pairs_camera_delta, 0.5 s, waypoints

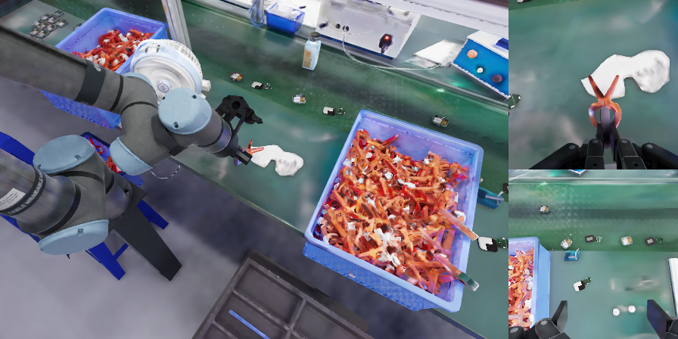R 629 48 321, 24 18 95, 85 43 -30, 88. L -43 -42 744, 24 18 95, 78 55 -30, 12. Camera 698, 0 -57 -82

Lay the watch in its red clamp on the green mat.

L: position x=-13 y=-96 z=+113 rotation rx=+5.3 ry=-17.3 rz=-32.1 grip=-12
